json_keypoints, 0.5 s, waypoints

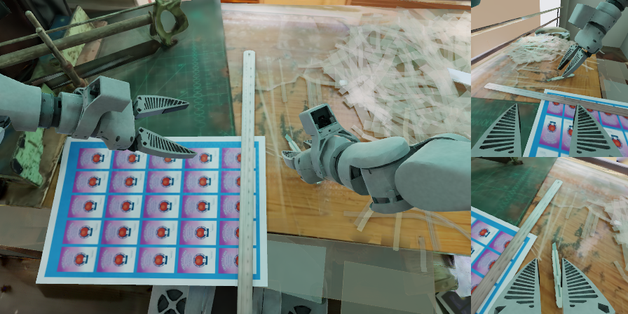R 538 -111 62, 44 27 -85, 53 -85 0, 43. L 531 120 135, 24 -77 -59, -95 -31 1, 103. Camera 206 -48 802, 38 8 -92, 12 -99 -4
{"right": {"points": [485.3, -143.3, 164.9, 521.6, -83.8, 62.2, 555.0, -137.3, 62.4]}, "left": {"points": [501.7, 212.2, 206.2, 472.1, 101.3, 135.5, 589.3, 138.8, 134.5]}}

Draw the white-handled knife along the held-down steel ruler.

{"right": {"points": [489.5, -151.5, 156.6, 525.6, -87.8, 56.2, 561.2, -141.4, 55.6]}, "left": {"points": [503.6, 212.8, 208.1, 473.8, 102.0, 136.9, 591.7, 139.4, 136.7]}}
